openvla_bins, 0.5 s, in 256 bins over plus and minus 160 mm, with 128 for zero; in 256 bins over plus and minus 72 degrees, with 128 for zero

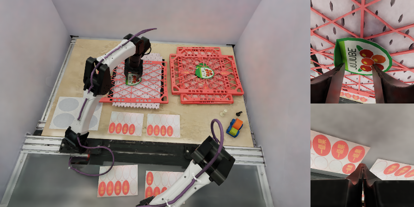R -31 406 701, -3 45 89, -93 31 -18, 0. L -133 -149 979, -21 35 91, 98 8 20, 48. Camera 867, 2 -46 -89

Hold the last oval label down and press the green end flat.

128 128 128 128 128 128 0 118 129 130 129 138 124 216
